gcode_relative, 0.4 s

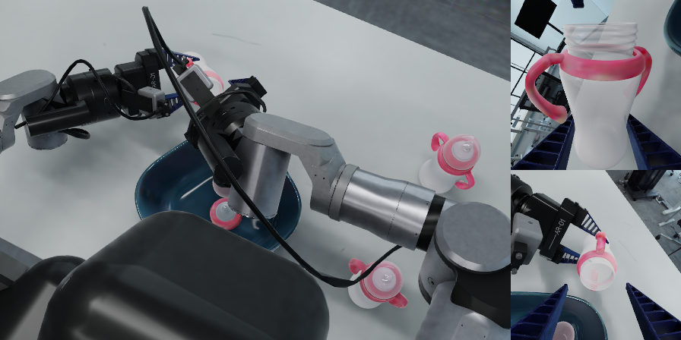R 425 179 181, 46 59 -66, 88 -42 23, 79. L 481 250 107, 70 -65 -30, -60 -32 -73, 60. Camera 90 -62 1037, 28 14 -95, 44 -90 0

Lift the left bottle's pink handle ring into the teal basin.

T1 G91 G1 X7.0 Y8.4 Z-4.8 A1.2 B-2.2 C0.7 S79.6
T2 G91 G1 X0.0 Y0.0 Z0.0 A0.0 B0.0 C0.0 S19.5
